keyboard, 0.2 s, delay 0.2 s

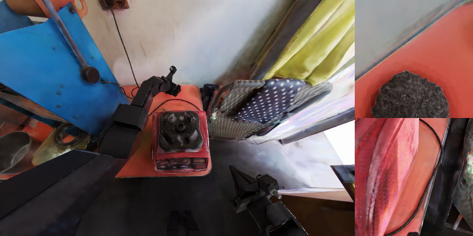R 173 386 37, -27 44 86, 96 0 30, 0. L -19 504 512, 46 68 57, 78 -1 -63, 84. Base. Camera 1277, 0 86 50, 100 0 0

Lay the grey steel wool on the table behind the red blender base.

L> a12 r29 s18 i2 q3 l1
